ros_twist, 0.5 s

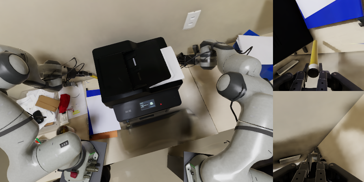R 744 -191 127, 27 80 -53, -18 -50 -85, 15. L 540 447 162, 33 -62 -71, 13 78 -62, 25. Camera 75 -13 1127, 35 9 -93, 11 -99 -5

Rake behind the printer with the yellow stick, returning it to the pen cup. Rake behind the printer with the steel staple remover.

right_twist: {linear: {x: 0.047, y: 0.143, z: 0.002}, angular: {x: -0.09, y: -0.45, z: 0.22}}
right_gripper: {position: 0.000}
left_twist: {linear: {x: 0.073, y: -0.099, z: -0.057}, angular: {x: -0.44, y: 0.00, z: 0.34}}
left_gripper: {position: 0.000}
